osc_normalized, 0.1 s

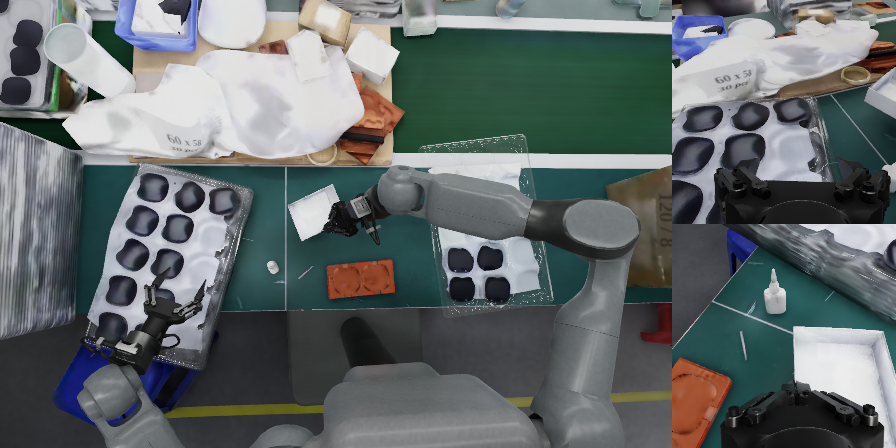R 385 129 88, -22 52 -82, 92 40 1, 2. L 289 460 188, 74 -29 -61, -37 -93 -1, 89. Camera 322 153 1128, 8 -6 -100, -5 -100 5

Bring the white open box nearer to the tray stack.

[-0.008, 0.065, -0.030, 0.000, 0.000, 0.000, 1.00, 0.000, 0.000, 0.000, 0.000, 0.000, 0.000, -1.00]
